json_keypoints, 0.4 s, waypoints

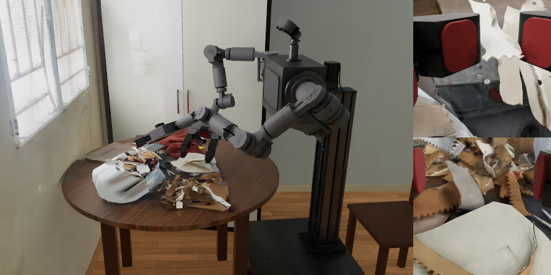R 422 -107 95, 35 87 -34, 94 -33 13, 106. L 679 -197 139, 61 -61 -51, -73 -68 -6, 3. Camera 561 1777 880, -10 -93 -34, -99 10 0
{"right": {"points": [379.9, -212.0, 136.1, 362.9, -86.7, 87.3, 480.9, -127.7, 103.6]}, "left": {"points": [606.1, -123.5, 200.3, 670.7, -204.6, 138.7, 687.5, -189.0, 140.1]}}

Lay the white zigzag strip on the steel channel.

{"right": {"points": [379.9, -211.9, 136.2, 362.8, -86.6, 87.5, 480.8, -127.5, 103.8]}, "left": {"points": [599.7, -138.3, 197.7, 667.1, -219.4, 139.5, 681.6, -205.6, 140.6]}}
